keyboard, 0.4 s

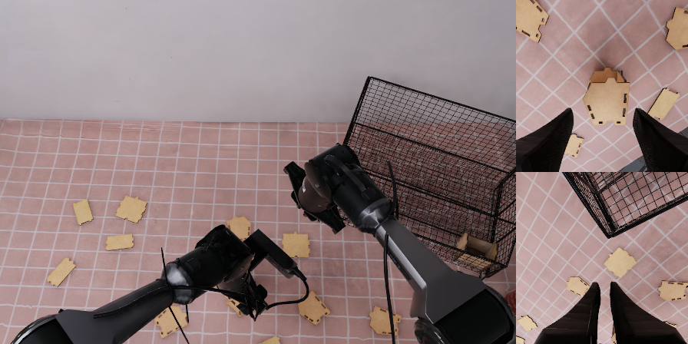R 95 786 344, -9 98 15, 61 17 -77, 12. L -35 853 208, 2 100 0, 71 -1 -70, 62. Camera 939, 0 88 47, 100 -1 0

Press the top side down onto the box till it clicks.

R> x1 L> s1 z5
